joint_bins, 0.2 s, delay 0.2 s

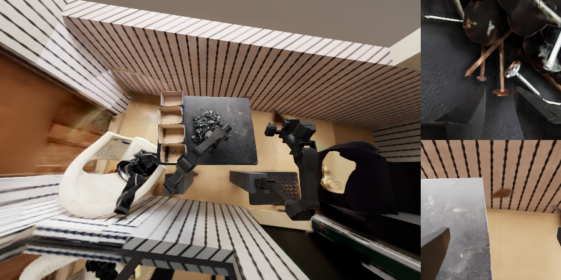R joints -1 69 74 -43 0 0, 353 -318 291, 78 -2 -63, -3 -100 0, 86. L joints -45 127 99 -64 0 -95, 293 16 22, -3 3 -100, 76 -64 -4, 23. Camera 117 91 904, 23 -4 -97, 0 -100 4

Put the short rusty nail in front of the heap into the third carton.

128 128 128 128 128 128 255 128 128 128 129 128 127 15
